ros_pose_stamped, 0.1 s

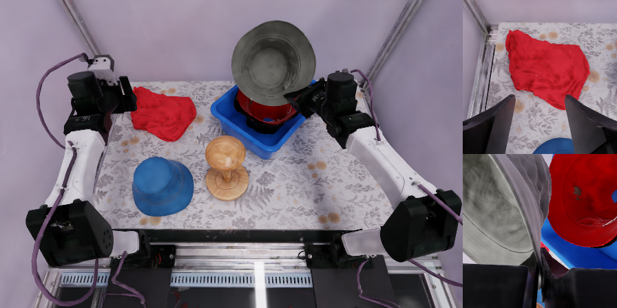R 422 -152 285, 87 33 -38, -19 -47 -86, 1. L 427 361 284, 93 1 -37, 1 -100 1, 60. Camera -123 12 859, 51 2 -86, 0 -100 -2
right_pose: {position: {x: 0.4224, y: -0.1520, z: 0.2848}, orientation: {x: -0.760, y: 0.332, z: -0.398, w: 0.392}}
right_gripper: {position: 0.0014}
left_pose: {position: {x: 0.4274, y: 0.3610, z: 0.2837}, orientation: {x: 0.829, y: 0.009, z: 0.560, w: 0.002}}
left_gripper: {position: 0.0599}

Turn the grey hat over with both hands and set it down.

right_pose: {position: {x: 0.4098, y: -0.1487, z: 0.3291}, orientation: {x: -0.763, y: 0.115, z: -0.530, w: 0.351}}
right_gripper: {position: 0.0000}
left_pose: {position: {x: 0.3937, y: 0.2841, z: 0.3017}, orientation: {x: 0.784, y: -0.060, z: 0.613, w: 0.074}}
left_gripper: {position: 0.0597}
